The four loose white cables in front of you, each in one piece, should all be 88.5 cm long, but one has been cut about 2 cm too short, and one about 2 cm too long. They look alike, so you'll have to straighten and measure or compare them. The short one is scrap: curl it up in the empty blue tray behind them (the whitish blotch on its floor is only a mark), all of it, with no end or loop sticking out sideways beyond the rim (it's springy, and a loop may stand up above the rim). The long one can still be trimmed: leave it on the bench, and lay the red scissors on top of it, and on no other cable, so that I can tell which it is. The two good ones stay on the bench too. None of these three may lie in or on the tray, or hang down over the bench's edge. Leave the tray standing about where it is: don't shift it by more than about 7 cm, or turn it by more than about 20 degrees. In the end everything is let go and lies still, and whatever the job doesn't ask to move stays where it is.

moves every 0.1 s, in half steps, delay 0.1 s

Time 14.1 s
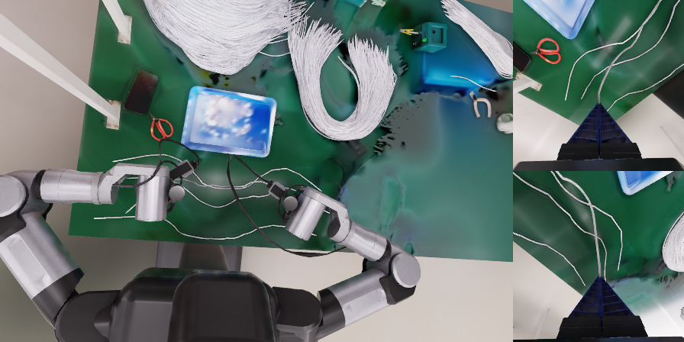C578 R584742234517598505555487583003e620666196 L470742248497600505554506416003e411667243

hold
hold
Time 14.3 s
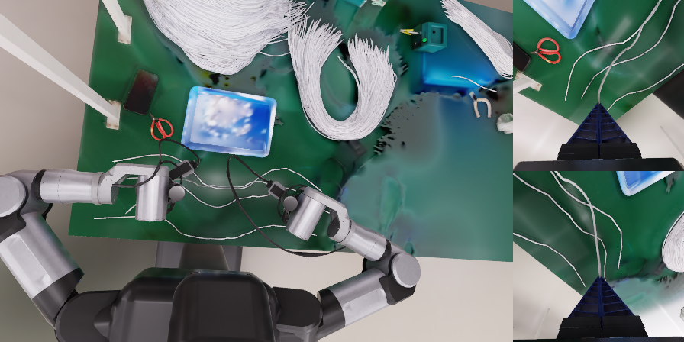C578 R584742235517598505555486583003e620666196 L470742248497600505554506416003e411667243

hold
hold
R491488517504516502498 L511488515500484498499
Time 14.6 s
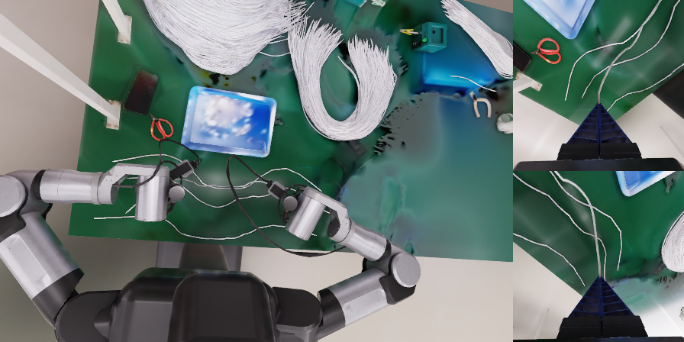C578 R584742235517598505555486583003e620666197 L470742248497600505554506416003e412667243

R484476535508532504498 L520476531502470496499
R479472547510534505498 L526474542506466496499
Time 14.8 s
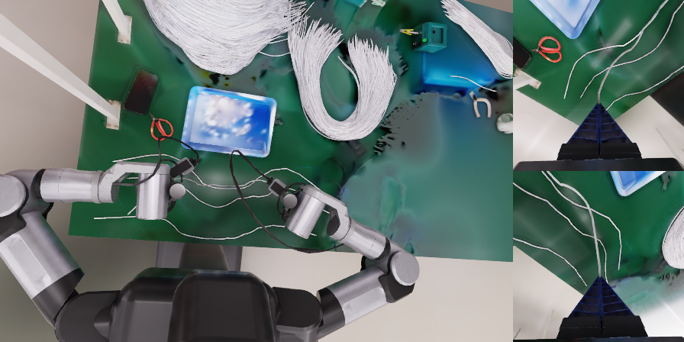C578 R582740238516599506564485575003e619667199 L472739251498600505563505422003e413666244

R479474547510534505498e486480535 L526476540504464496499
R477478547510536507498e488470533 L528478540504464496499e521472513
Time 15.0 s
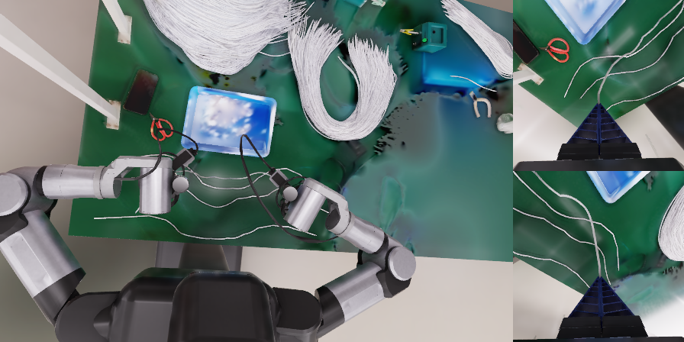C578 R579737242514599507574485566003e617665203 L475737255498600506573506431003e415664246

R483478545510536505498 L526480542504464496499e521468513
R479482545510534507498 L526482542504466496499
